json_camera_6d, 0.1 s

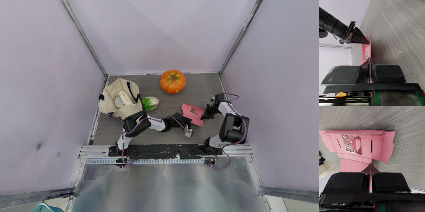R 341 91 989, -23 27 93, 85 52 6, 1. L 240 113 951, 93 6 35, -22 87 43, 2. Camera 951, -3 -50 -87
{"right": {"position": [0.341, 0.091, 0.989], "rotation": [0.467, -0.812, 0.349, 0.853, 0.518, 0.065], "gripper": 0.001}, "left": {"position": [0.240, 0.113, 0.951], "rotation": [0.283, 0.483, -0.829, -0.219, 0.874, 0.434], "gripper": 0.002}}

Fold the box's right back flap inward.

{"right": {"position": [0.344, 0.082, 0.983], "rotation": [0.435, -0.841, 0.322, 0.900, 0.413, -0.138], "gripper": 0.000}, "left": {"position": [0.241, 0.115, 0.950], "rotation": [0.277, 0.481, -0.832, -0.224, 0.874, 0.431], "gripper": 0.000}}
